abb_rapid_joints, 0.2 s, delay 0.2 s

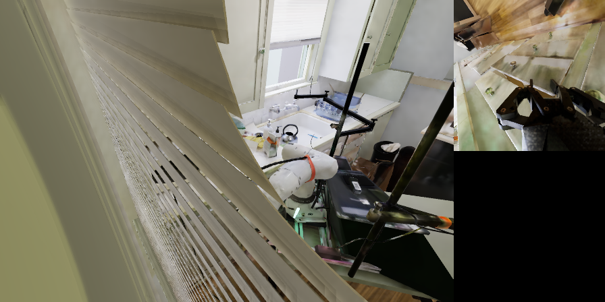R joints 61 88 -26 -133 26 174 74, 243 -170 -238, -17 -76 -63, 73 33 -60, 49. Camera 178 866 938, 20 -81 -56, -97 -24 0
MoveAbsJ [60.5,88.5,-25.8,-133.2,25.7,174.2,74.4], vmax, fine, tool0;
g_MoveTo 49.1;

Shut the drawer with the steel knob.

MoveAbsJ [62.2,94.2,-27.0,-131.8,25.5,179.0,74.5], vmax, fine, tool0;
g_MoveTo 50.0;
